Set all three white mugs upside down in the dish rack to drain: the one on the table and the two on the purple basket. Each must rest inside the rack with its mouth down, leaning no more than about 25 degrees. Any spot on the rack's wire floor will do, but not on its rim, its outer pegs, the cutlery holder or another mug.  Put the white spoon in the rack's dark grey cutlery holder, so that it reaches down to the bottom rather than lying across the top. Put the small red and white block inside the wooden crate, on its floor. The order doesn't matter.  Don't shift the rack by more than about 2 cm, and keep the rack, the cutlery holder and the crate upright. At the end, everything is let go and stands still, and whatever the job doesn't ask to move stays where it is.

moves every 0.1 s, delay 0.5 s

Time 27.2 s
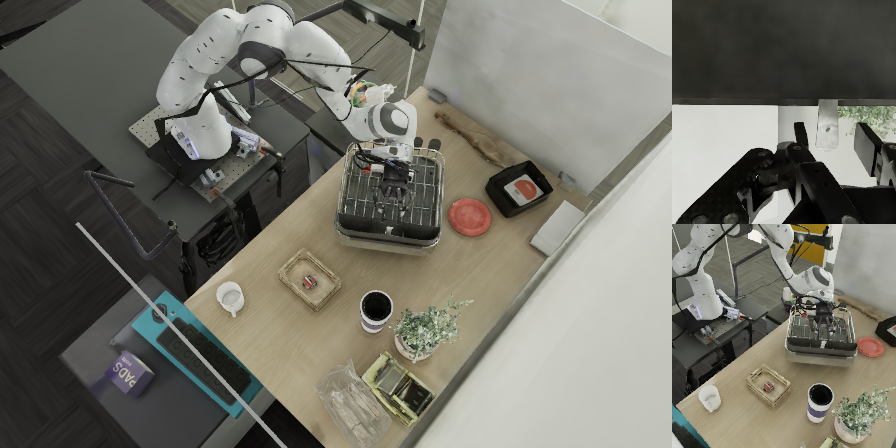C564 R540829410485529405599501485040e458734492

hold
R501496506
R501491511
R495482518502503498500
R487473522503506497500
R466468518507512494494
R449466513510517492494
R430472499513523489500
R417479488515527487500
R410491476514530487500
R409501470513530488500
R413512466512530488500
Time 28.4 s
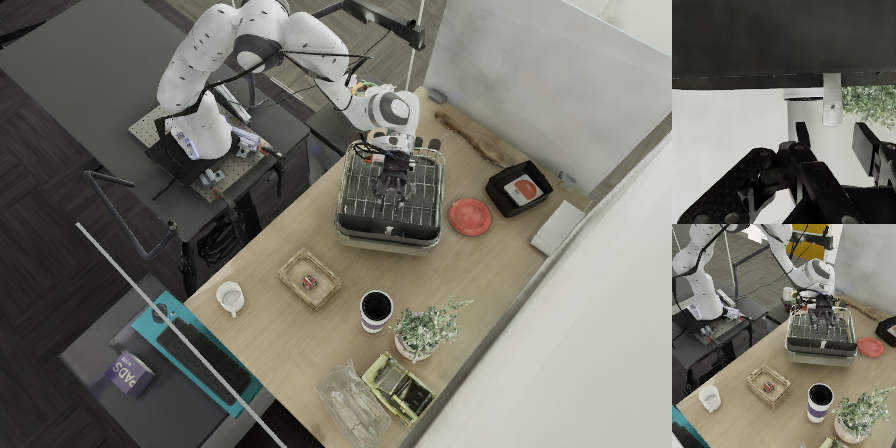C564 R537823416481534408598497479036e454730494

R418519464512529488500
R422524463511529488500
R425526463510529489500
R427526463510529489500
R429527463509529489500
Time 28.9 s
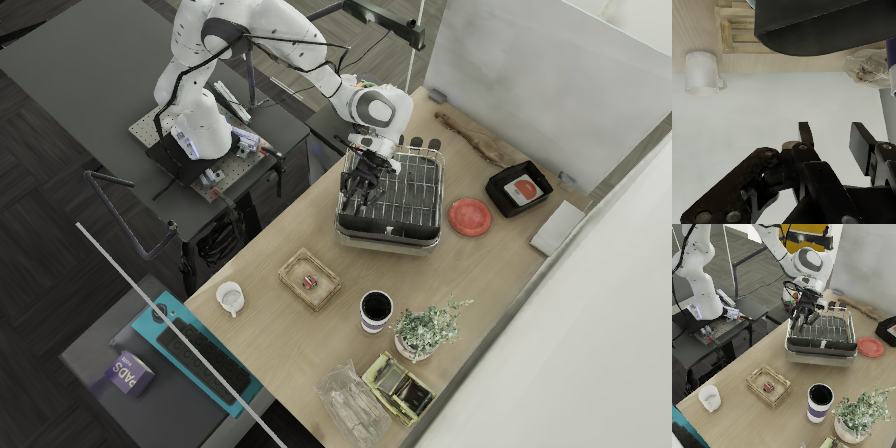C564 R507817411457552426583491445034e441718492

R430527462508529489500
R431527461507529490500
R432529460507529491500
R433531459507528491500
R436532458506527492500
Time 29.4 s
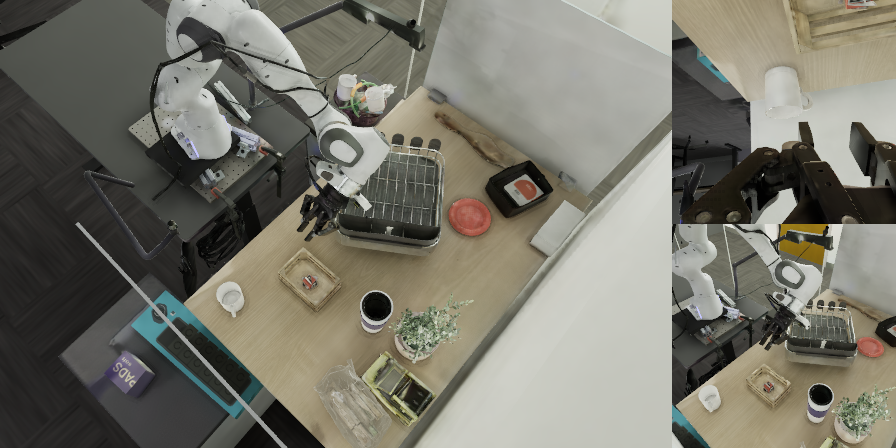C564 R475826397440566454555492417034e433715484

R439532456505527492500
R449528459504523493500
R457526462504520494500
R477519472502512496500
R494513480501506498500
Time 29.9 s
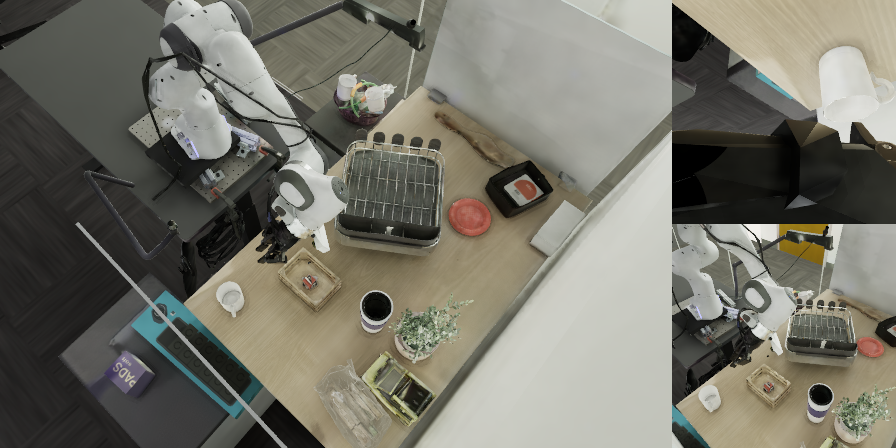C564 R444835386436576485518496402034e427716475

R506508487
R510505490
R509504491
R507504492
R505504493
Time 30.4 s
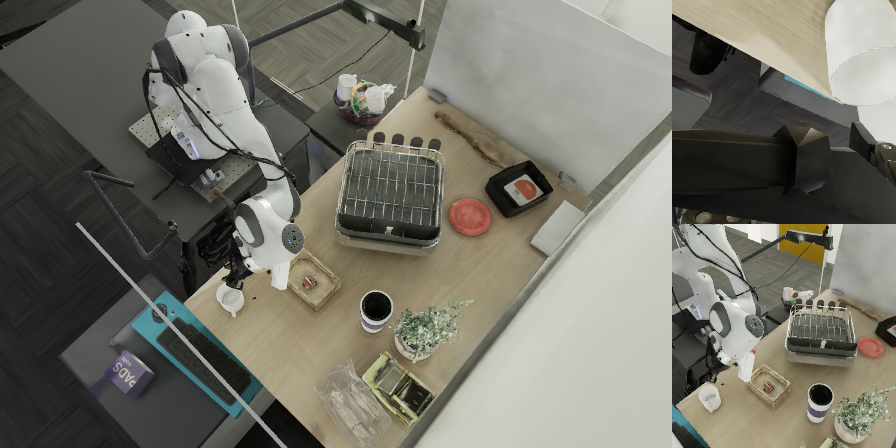C564 R423842377441580506490500400034e424721465

R503504495
R501502497
hold
R499499501
R498498502
